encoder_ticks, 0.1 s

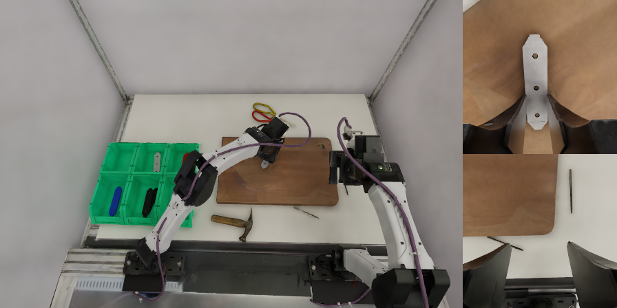R joints 0 62 58 -53 0 0, 250 -306 176, 55 -1 -83, -1 -100 0, 70. L joints -47 139 119 -39 -8 -14, 402 -88 41, 44 -26 -86, -50 -86 0, 24. Camera -153 13 975, 52 4 -85, 3 -100 -3
2048,2753,2712,1441,2052,2049,70,1518,3628,3403,1609,1962,1890,24

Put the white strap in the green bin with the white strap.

2048,2753,2712,1441,2052,2049,70,1518,3585,3393,1616,1964,1889,0
